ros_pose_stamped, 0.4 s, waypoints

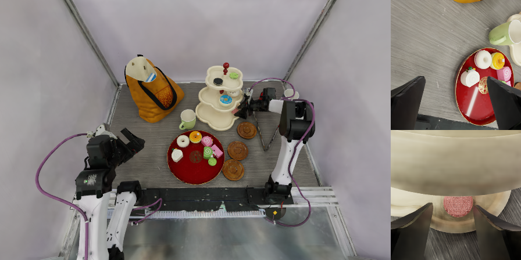R 482 -220 35, 36 83 -42, 91 -42 -4, 55. L 175 289 217, 80 1 -60, 36 -81 47, 86. Camera -116 16 854, 50 2 -87, -1 -100 -2
right_pose: {position: {x: 0.4823, y: -0.2203, z: 0.0349}, orientation: {x: -0.716, y: -0.446, z: -0.442, w: 0.305}}
right_gripper: {position: 0.0554}
left_pose: {position: {x: 0.1751, y: 0.2895, z: 0.2171}, orientation: {x: 0.849, y: 0.281, z: 0.427, w: 0.135}}
left_gripper: {position: 0.0864}

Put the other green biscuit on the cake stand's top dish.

right_pose: {position: {x: 0.4513, y: -0.2610, z: 0.0983}, orientation: {x: -0.725, y: -0.438, z: -0.453, w: 0.279}}
right_gripper: {position: 0.0565}
left_pose: {position: {x: 0.1751, y: 0.2893, z: 0.2173}, orientation: {x: 0.849, y: 0.280, z: 0.428, w: 0.135}}
